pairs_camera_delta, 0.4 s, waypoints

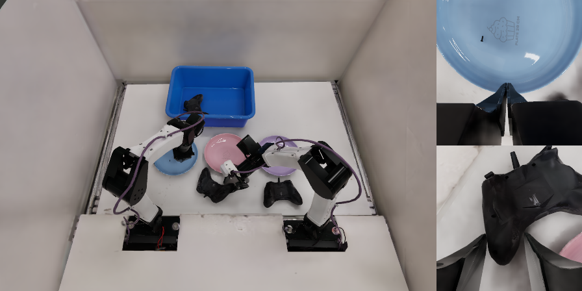R 40 165 970, -74 64 21, -51 -74 43, 46. L -155 54 995, -27 23 94, 94 -14 31, 3. Camera 967, -1 -49 -87

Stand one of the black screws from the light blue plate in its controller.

R: position x=+0 y=+0 z=+0 grip=-3 | L: position x=+24 y=-19 z=-11 rotation rx=+14.2 ry=+19.5 rz=+30.8 grip=-3
